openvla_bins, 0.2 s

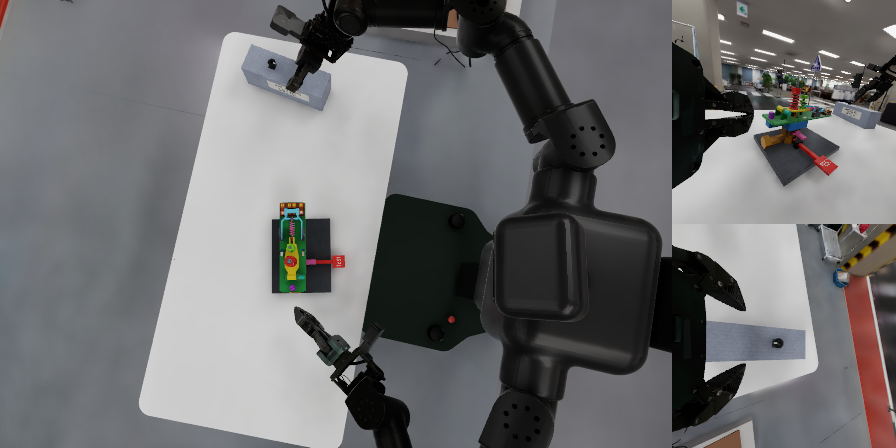R -126 -428 1126, -47 3 88, 31 -93 19, 94. L -103 232 1053, -70 -62 36, 33 17 93, 0. Camera 1193, 1 -11 -99

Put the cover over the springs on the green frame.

127 124 130 134 126 133 254 128 128 128 128 128 128 0
